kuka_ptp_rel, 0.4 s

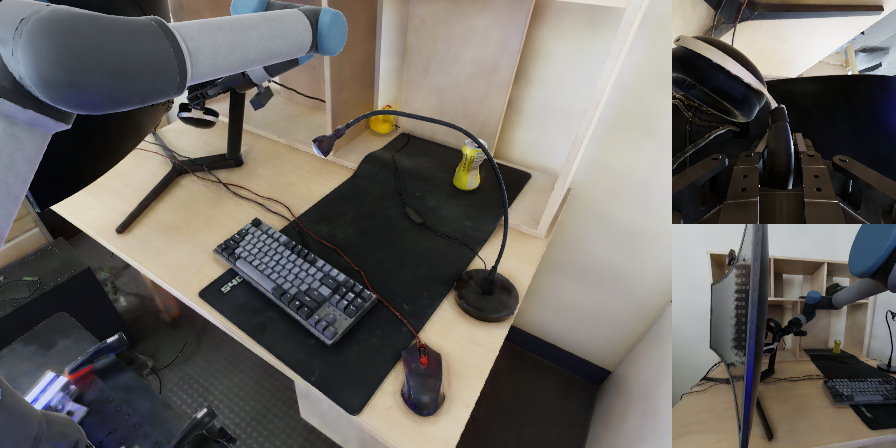R joints -180 -42 50 -49 -38 42, 657 325 252, -46 79 -41, -88 -46 12, 18. Camera 92 -468 639, 61 44 -66, 56 -83 -3

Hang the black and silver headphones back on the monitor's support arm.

PTP_REL {A1 -0.03, A2 -0.29, A3 1.43, A4 -1.68, A5 0.24, A6 0.77}
GRIP(0.1)
